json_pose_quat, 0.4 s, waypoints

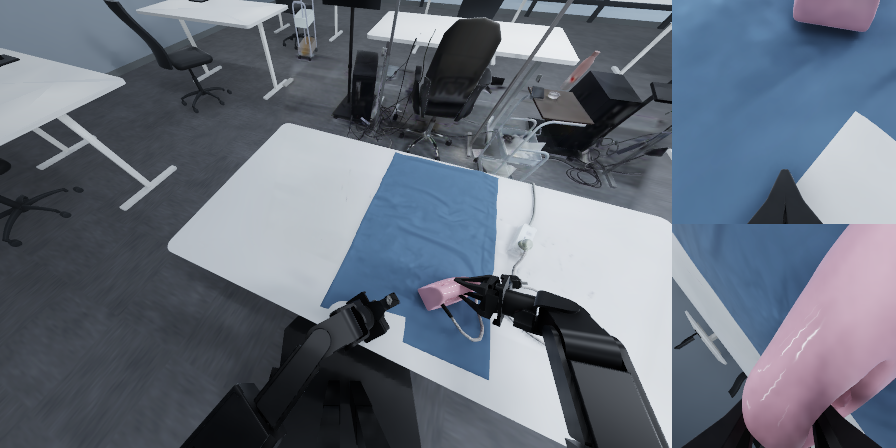R 328 -290 80, 48 65 -59, -67 -16 -72, 34. L 283 -91 13, 31 -62 -73, -89 -45 0, 0. Base. Camera 217 26 590, 51 1 -86, 1 -100 -1
{"right": {"position": [0.328, -0.290, 0.080], "rotation": [0.451, -0.760, 0.466, -0.040], "gripper": 0.034}, "left": {"position": [0.283, -0.091, 0.013], "rotation": [0.195, 0.792, -0.486, 0.315], "gripper": 0.000}, "base": [0.000, 0.000, 0.000]}

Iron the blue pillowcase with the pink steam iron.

{"right": {"position": [0.348, -0.240, 0.080], "rotation": [0.431, -0.767, 0.474, -0.035], "gripper": 0.000}, "left": {"rotation": [0.191, 0.792, -0.490, 0.311]}, "base": [0.000, 0.000, 0.001]}
